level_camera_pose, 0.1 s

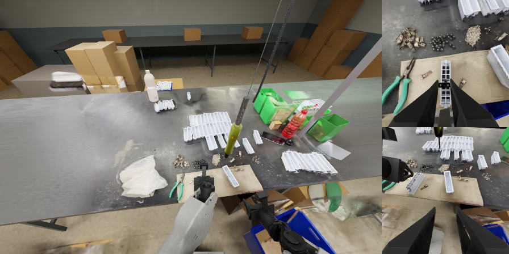R 267 658 184, -21 58 79, 97 0 25, 42. L 63 722 307, -1 80 61, 100 0 1, 24. Base. Camera 804, 0 70 71, 100 0 0
R567665296479558579597500525042 L516681327499580561600500501024 B500500500

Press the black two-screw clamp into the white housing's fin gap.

R567665296479558579597500525044 L516681326500580561600500500000
